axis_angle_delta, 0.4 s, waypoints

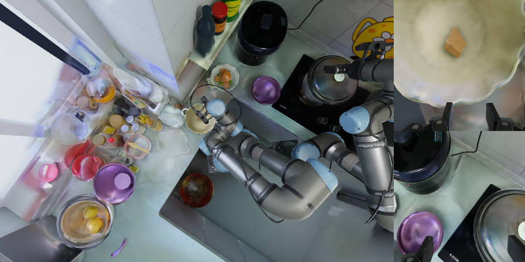R 378 -272 428, 48 0 -88, 0 -100 0, 88. L 323 259 111, 24 5 -97, 74 64 21, 43. Camera 79 353 1202, 10 -1 -100, -9 -100 0

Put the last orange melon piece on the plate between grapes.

left position: -6.4 3.6 -0.7; rotation: 0.11 0.08 -0.99 26.1; gripper: 4.2
